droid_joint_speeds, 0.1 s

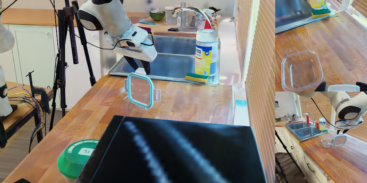R joints -32 22 17 -91 29 121 -42, 705 -118 178, 28 44 -85, 84 -54 0, 49. Camera 899 -1279 588, -17 91 -39, 98 18 -1

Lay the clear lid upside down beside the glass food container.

[-0.03, -0.02, -0.01, -0.04, 0.02, 0.00, -0.05, 0.47]
